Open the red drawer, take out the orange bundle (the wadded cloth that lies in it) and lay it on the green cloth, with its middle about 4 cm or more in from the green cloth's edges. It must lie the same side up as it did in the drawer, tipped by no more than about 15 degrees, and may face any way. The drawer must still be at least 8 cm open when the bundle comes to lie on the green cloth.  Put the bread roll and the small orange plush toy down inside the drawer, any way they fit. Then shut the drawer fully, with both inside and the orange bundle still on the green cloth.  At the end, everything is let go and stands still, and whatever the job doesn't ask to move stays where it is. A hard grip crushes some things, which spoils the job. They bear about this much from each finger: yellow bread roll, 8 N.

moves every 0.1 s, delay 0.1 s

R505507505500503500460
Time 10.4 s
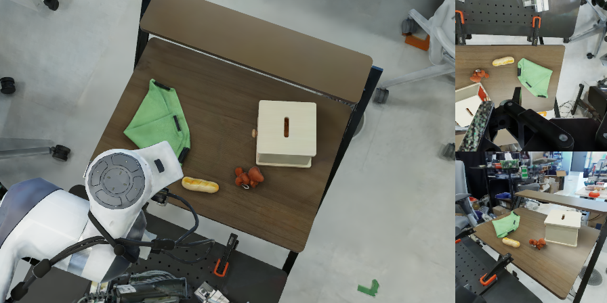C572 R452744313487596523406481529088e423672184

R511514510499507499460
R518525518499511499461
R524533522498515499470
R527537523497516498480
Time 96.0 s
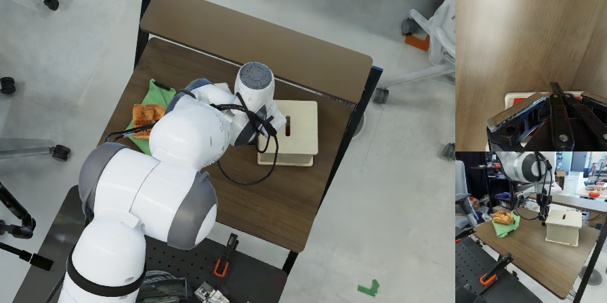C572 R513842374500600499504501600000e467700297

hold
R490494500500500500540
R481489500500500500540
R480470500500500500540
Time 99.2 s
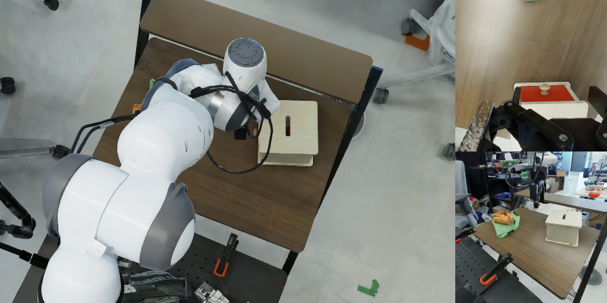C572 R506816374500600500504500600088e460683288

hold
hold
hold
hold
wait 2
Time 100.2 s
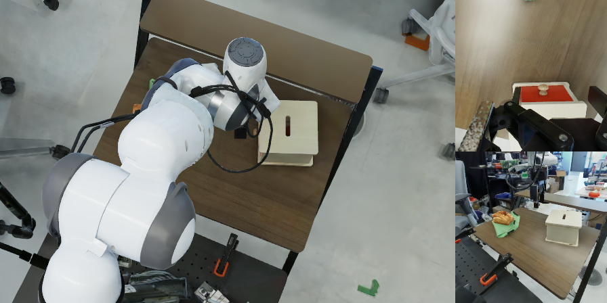C572 R506816375500600500504500600088e460683288

hold
hold
hold
hold
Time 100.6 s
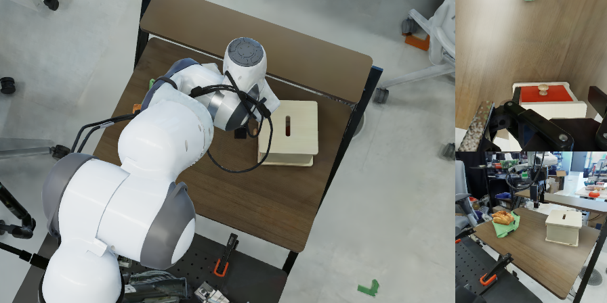C572 R506816375500600500504500600088e460683288

hold
hold
hold
hold
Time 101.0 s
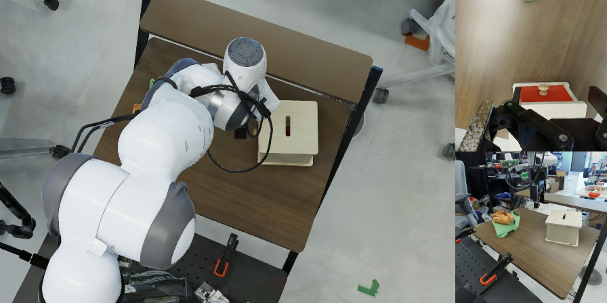C572 R506816375500600500504500600088e460683288

done
